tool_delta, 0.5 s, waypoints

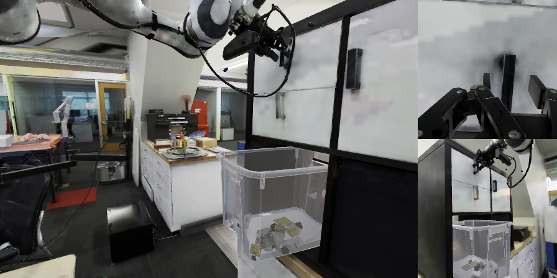R 235 -169 680, 79 43 42, -48 1 88, 49. Camera 504, 0 15 99, 100 -1 0

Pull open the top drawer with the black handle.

R498495495501499502451
